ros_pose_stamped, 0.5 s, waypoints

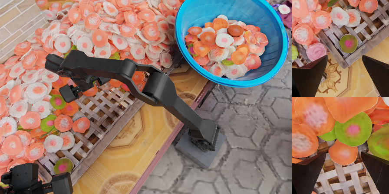R 484 -122 17, 19 -6 -98, -34 -94 0, 74. L 326 194 91, 28 -22 -94, -64 -77 -1, 72. Camera 97 -2 696, 24 -32 -92, -80 -60 0
right_pose: {position: {x: 0.4841, y: -0.1218, z: 0.0165}, orientation: {x: 0.980, y: -0.172, z: 0.099, w: 0.016}}
right_gripper: {position: 0.0741}
left_pose: {position: {x: 0.3261, y: 0.1940, z: 0.0908}, orientation: {x: 0.924, y: -0.337, z: 0.170, w: 0.056}}
left_gripper: {position: 0.0723}

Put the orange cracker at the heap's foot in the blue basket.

right_pose: {position: {x: 0.4838, y: -0.1222, z: 0.0134}, orientation: {x: 0.980, y: -0.172, z: 0.098, w: 0.015}}
right_gripper: {position: 0.0611}
left_pose: {position: {x: 0.3261, y: 0.1940, z: 0.0907}, orientation: {x: 0.924, y: -0.337, z: 0.170, w: 0.056}}
left_gripper: {position: 0.0731}
